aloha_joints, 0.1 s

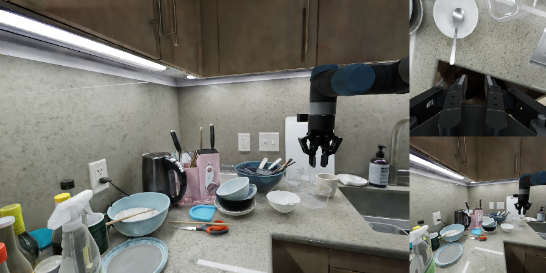R joints -219 -87 102 -105 -89 -1, 480 -208 247, 2 1 -100, -61 -79 -2, 27. Camera 181 471 441, 80 -58 -15, -59 -81 -4
[-3.819, -1.517, 1.772, -1.835, -1.550, -0.021, 0.32]

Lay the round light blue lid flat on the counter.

[-3.622, -1.374, 1.689, -1.918, -1.525, 0.128, 0.32]
